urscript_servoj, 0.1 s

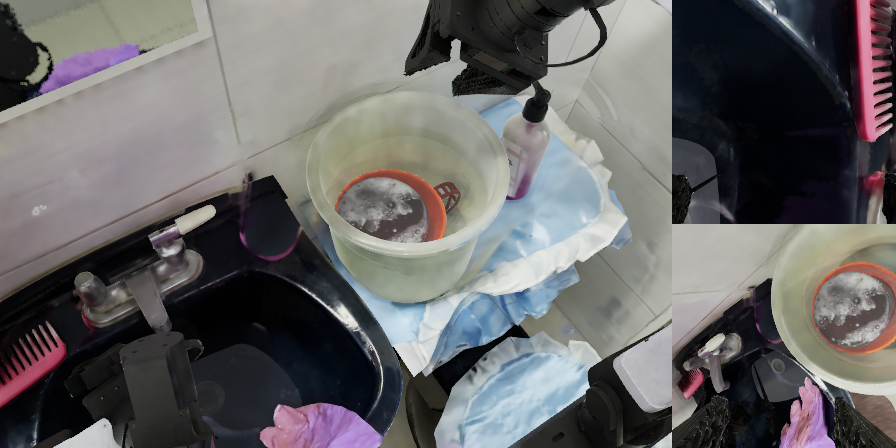R joints -5 87 96 -76 -20 36, 332 -201 383, 40 30 -87, -51 -71 -48, 52. L joints -18 95 20 24 -35 -104, 314 227 111, 67 37 -65, 70 0 72, 94. Camera 26 97 825, 42 -26 -87, -52 -85 0
servoj([-0.0938, 1.5108, 1.6747, -1.3277, -0.3409, 0.6332]) # right
rq_move(113) # right
servoj([-0.3098, 1.6571, 0.3520, 0.4175, -0.6050, -1.8239]) # left
rq_move(0) # left

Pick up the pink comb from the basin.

servoj([0.0173, 1.6069, 1.7806, -1.4993, -0.5153, 0.9731]) # right
rq_move(133) # right
servoj([-0.2821, 1.7073, 0.3839, 0.5626, -0.6366, -1.8840]) # left
